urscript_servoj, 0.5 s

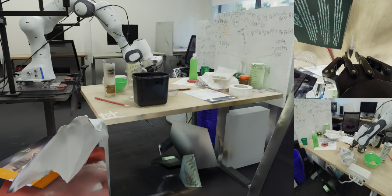R joints -16 58 11 -93 -15 175 -7, 761 -54 22, 42 5 -91, -14 99 0, 35. Camera 451 -1581 382, 14 95 -27, 99 -14 0
servoj([-0.2781, 1.0192, 0.1945, -1.6267, -0.2538, 3.0469, -0.1240])
rq_move(156)

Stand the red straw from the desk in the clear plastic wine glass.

servoj([-0.2922, 0.9687, 0.2077, -1.6780, -0.2505, 3.0459, -0.1280])
